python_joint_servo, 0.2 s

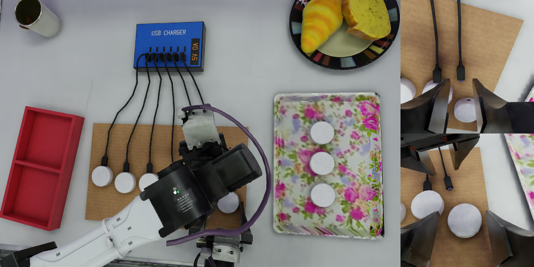R joints 71 87 12 35 70 41, 218 -135 43, 97 -5 -23, -6 -100 -4, 65. L joints -58 143 134 -71 -24 -70, 303 -111 53, 42 7 -91, 23 -97 2, 30. Camera 300 -206 705, 11 19 -98, 2 -98 -19
right.servo_j([1.241, 1.518, 0.216, 0.604, 1.215, 0.714])
right.gripper.move(0.065)
left.servo_j([-1.014, 2.497, 2.333, -1.233, -0.413, -1.215])
left.gripper.move(0.030)

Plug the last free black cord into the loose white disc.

right.servo_j([1.233, 1.581, 0.214, 0.690, 1.194, 0.671])
right.gripper.move(0.066)
left.servo_j([-1.019, 2.544, 2.330, -1.218, -0.413, -1.219])
